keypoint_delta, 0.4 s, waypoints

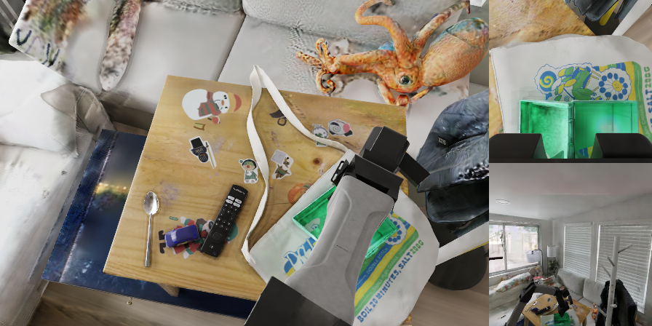R 191 686 219, 30 93 22, 61 -1 -79, 11. Camera 750, 0 90 44, 100 0 0

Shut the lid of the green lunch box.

R486473508523499489539484461
